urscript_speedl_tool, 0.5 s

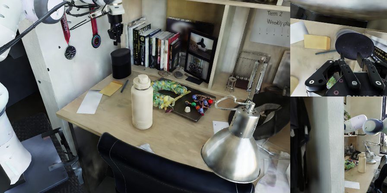R -160 454 1178, 1 100 1, 39 -1 92, 37. Camera 683, 0 58 81, 100 0 0

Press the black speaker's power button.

speedl(in_tool([0.001, 0.000, -0.017, -0.01, 0.00, 0.01]), a=5)
rq_move(1)
